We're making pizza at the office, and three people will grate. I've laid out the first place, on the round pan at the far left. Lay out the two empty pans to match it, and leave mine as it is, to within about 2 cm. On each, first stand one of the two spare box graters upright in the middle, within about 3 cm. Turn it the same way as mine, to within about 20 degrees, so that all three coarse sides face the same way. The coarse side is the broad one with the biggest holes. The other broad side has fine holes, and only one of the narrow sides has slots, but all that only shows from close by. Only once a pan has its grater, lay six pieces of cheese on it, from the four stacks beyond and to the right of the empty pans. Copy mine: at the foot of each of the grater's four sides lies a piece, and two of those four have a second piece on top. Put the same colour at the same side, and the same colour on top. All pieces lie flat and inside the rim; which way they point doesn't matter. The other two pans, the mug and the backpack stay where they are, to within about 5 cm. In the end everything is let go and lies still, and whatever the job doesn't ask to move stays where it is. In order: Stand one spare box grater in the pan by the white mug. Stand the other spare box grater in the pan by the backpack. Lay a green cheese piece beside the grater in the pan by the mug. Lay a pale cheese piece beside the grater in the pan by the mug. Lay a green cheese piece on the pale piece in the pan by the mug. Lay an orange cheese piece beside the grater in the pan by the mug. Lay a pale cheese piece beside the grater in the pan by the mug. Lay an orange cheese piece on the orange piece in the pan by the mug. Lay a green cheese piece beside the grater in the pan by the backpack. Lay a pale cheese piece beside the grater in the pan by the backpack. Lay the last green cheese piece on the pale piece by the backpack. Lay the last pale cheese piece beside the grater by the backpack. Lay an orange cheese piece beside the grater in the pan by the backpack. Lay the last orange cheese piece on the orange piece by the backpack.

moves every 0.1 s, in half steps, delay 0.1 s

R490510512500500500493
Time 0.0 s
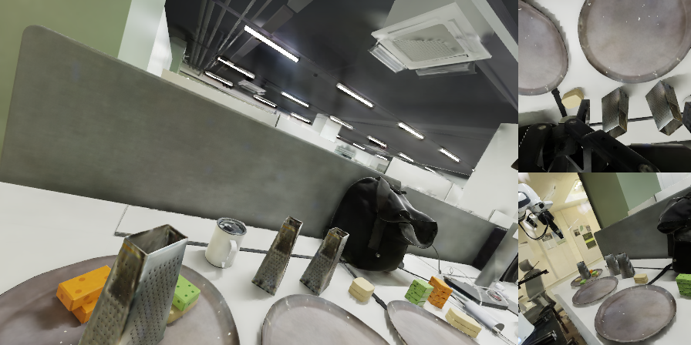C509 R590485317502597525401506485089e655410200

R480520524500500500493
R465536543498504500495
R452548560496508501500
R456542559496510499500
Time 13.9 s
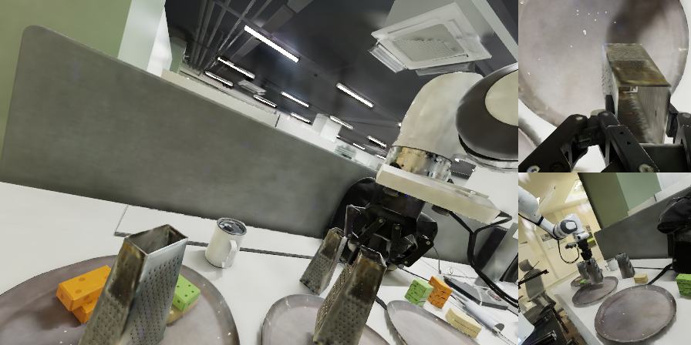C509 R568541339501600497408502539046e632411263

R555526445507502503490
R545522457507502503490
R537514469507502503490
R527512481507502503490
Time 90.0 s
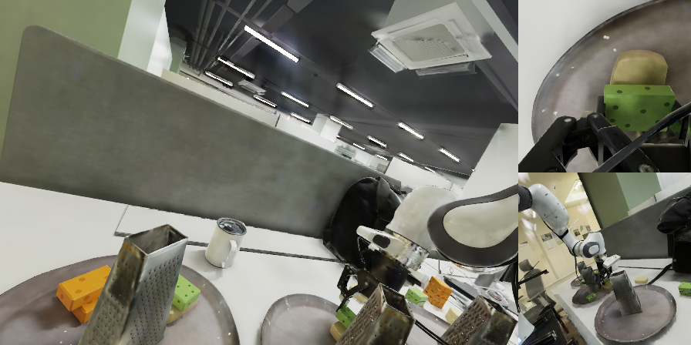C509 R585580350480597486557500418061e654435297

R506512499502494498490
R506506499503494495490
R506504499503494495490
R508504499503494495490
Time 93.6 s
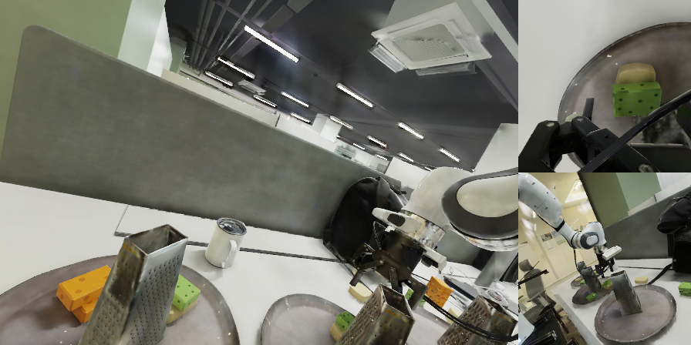C509 R591567357480597490551502414081e658428291

R565468518494538501500
R556474518494538503500
R557476522494542503500
R548480519496536503500
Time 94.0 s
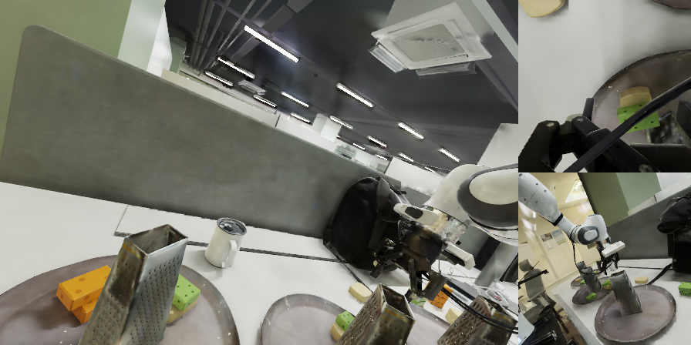C509 R605560364478597495529501404081e662424285

R560480527496538503500
R567482532498542502500
R554486528498536502500
R562486535498540502500
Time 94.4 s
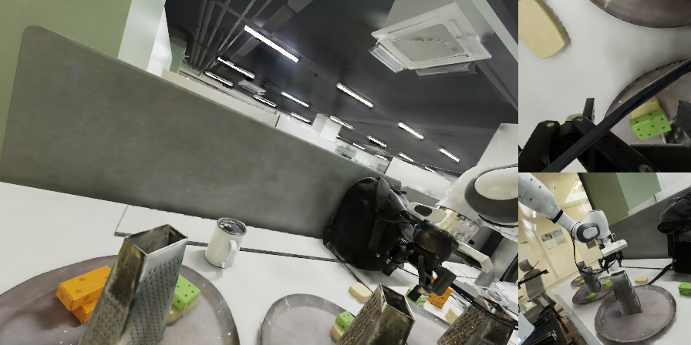C509 R614557368477597498510500400081e664422283

R563486543501544504500
R552488541501538504500
R559490546503540504500
R565492551503544506500
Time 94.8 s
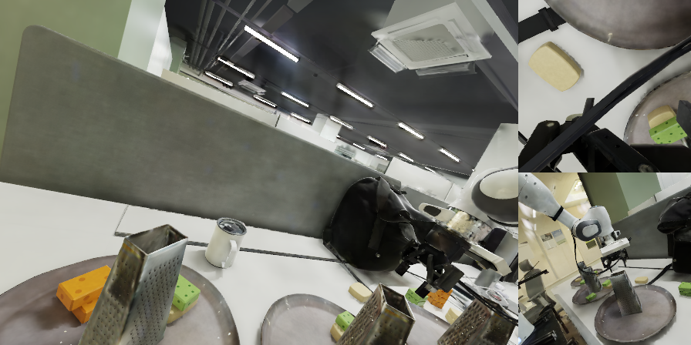C509 R624556372477597502491499400081e665421281

R551494543503536506500
R558494548501538506500
R565496551501544506500
R552498547503538504500
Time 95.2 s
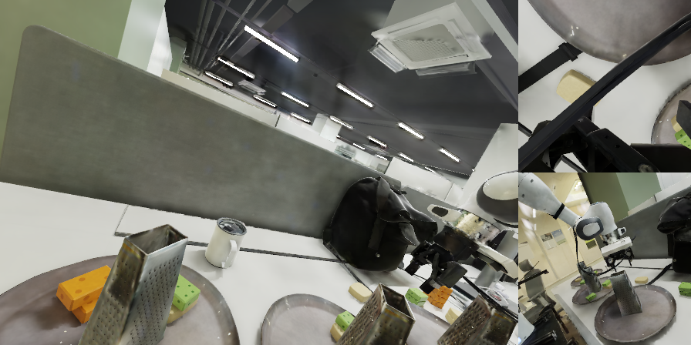C509 R633555378477597506472500404081e666421281

R558502550503540504500
R561504554503542506500
R550506548503536506500
R555510553503540506500
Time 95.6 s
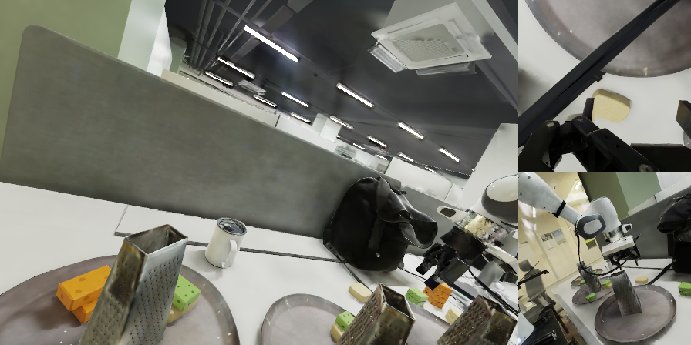C509 R643553383479597511454500411081e668422281

R558514558501544506500
R545516553501536506500
R552520557503538506500
R559522562503542506500
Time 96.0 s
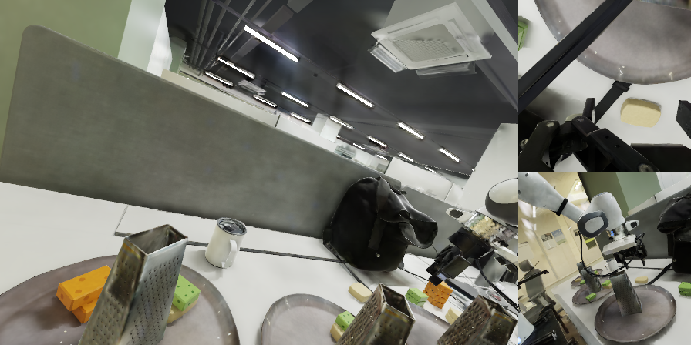C509 R653552388482597516438501422081e668423282

R547522554503536506500
R554524559503540506500
R560524562503544506500
R549524556503536506500
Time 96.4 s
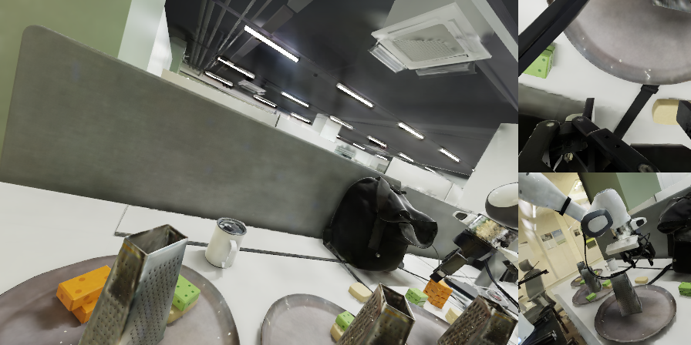C509 R662553394484597520424501435081e669425284

R556526559503538506500
R563528563503542506500
R551528555503536504500
R558530560503538504500
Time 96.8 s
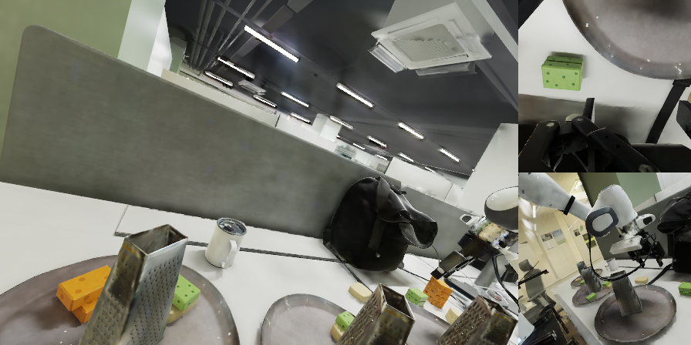C509 R671553400488597523413501451081e670427287

R563532563503542504500
R552530557503536504500
R560532560503538504500
R565534563503542504500
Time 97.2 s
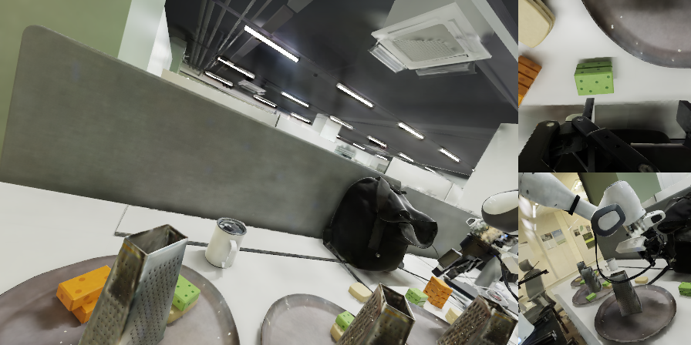C509 R680554406492596526405501469081e670431290

R555532555503536504500
R560534560502538502500
R564536561502542502500
R553534555500534502500
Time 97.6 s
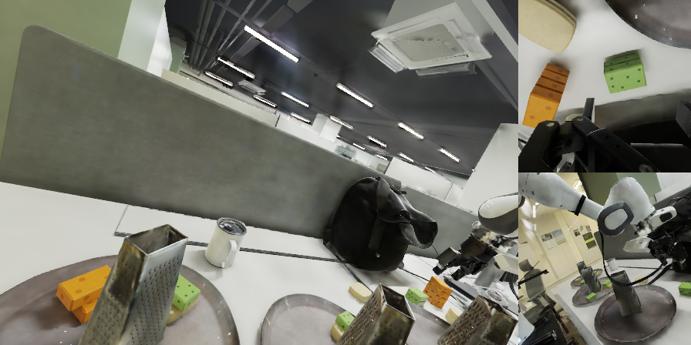C509 R690555412497596528401501488081e671435294

R559536556500536502500
R566538559498540502500
R556536550498534502500
R559536554498530502500
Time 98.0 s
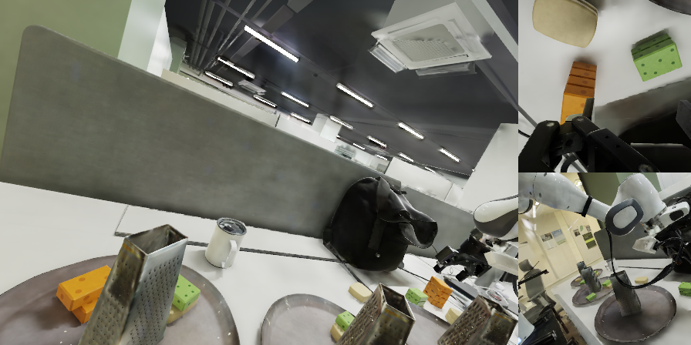C509 R698556417502595530400501505081e670440297

R552538551498524502500
R552538549496520503500
R547538546496518503500
R536536538496514503500
